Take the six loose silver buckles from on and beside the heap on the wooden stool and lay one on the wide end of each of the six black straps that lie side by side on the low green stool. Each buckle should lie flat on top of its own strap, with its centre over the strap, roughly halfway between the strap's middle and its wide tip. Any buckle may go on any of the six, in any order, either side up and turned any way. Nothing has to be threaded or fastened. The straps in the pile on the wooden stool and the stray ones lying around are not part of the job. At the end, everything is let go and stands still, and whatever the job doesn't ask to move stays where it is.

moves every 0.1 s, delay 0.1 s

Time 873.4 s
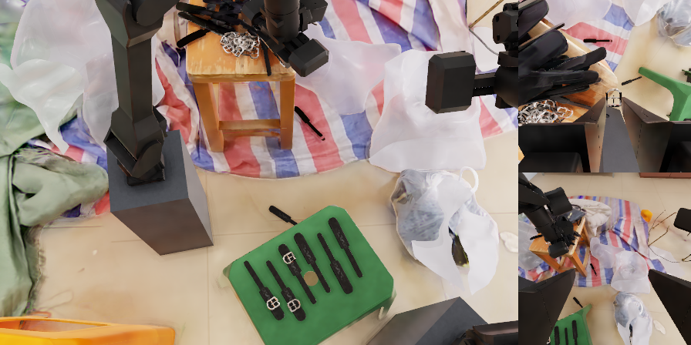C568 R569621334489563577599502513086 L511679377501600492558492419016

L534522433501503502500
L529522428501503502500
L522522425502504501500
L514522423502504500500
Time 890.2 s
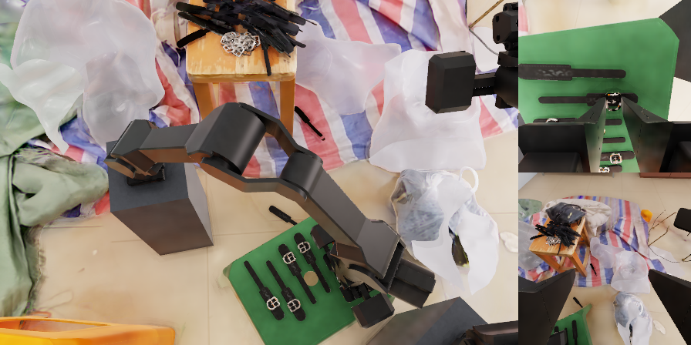C568 R569621334489563577599502513086 L536711283496600499543500410017

L500501500500501500510
hold
hold
hold
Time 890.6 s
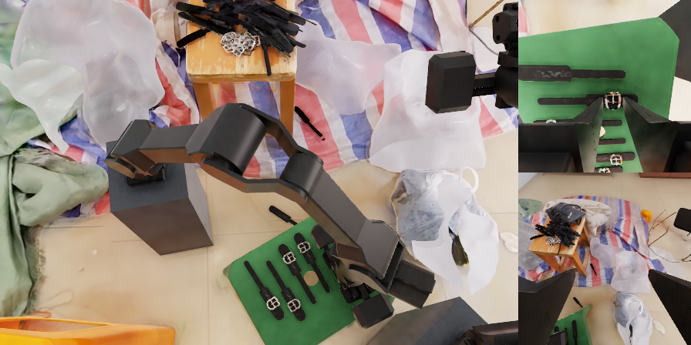C568 R569621334489563577599502513086 L536711283496600499543500410026

hold
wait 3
L500496500
L500492499
L499487500
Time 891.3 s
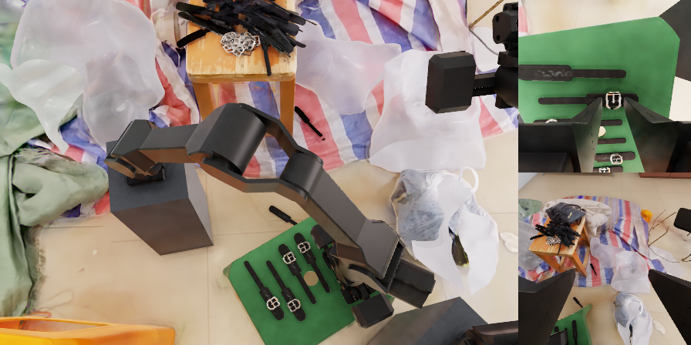C568 R569621334489563577599502513086 L536710283496600499543500410026

L499485500
L500484499
L500485499
L500488500
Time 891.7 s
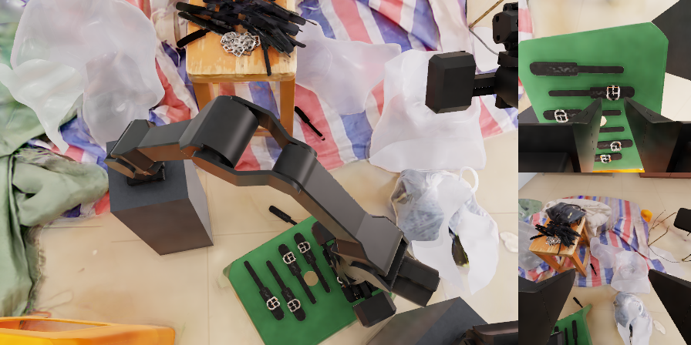C568 R569621334489563577599502513086 L535705283496600499543501410026

L500494500
hold
hold
hold
